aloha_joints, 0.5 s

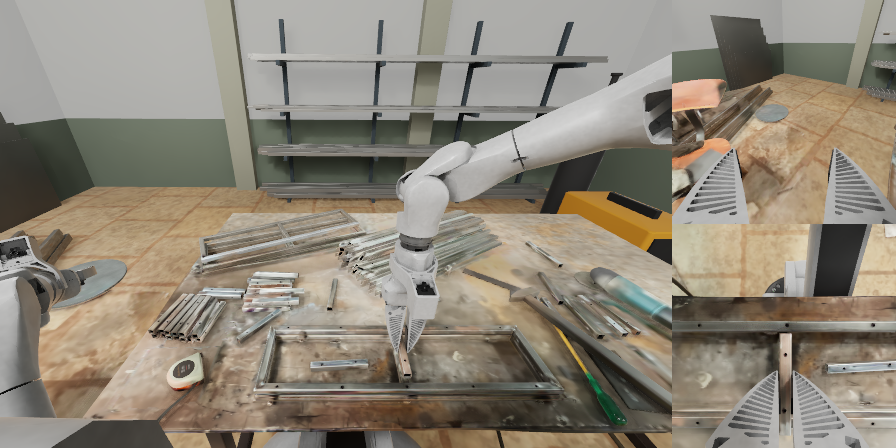R joints 30 -34 -133 -103 2 32 56, 157 -118 66, -10 0 -100, -1 100 0, 15. L joints 82 3 -40 -133 0 73 1, 242 658 162, 67 60 -44, 66 -75 -3, 119. Base. Camera -240 26 565, 89 0 -46, 0 -100 1
[1.431, 0.053, -0.696, -2.326, 0.004, 1.273, 0.025, 0.99, 0.526, -0.596, -2.322, -1.792, 0.033, 0.557, 0.985, 0.12, 0.000, 0.000, 0.000]

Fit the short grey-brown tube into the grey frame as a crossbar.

[1.431, 0.053, -0.696, -2.326, 0.004, 1.273, 0.025, 0.99, 0.512, -0.599, -2.328, -1.810, 0.015, 0.535, 0.974, 0.00, 0.000, 0.000, 0.000]
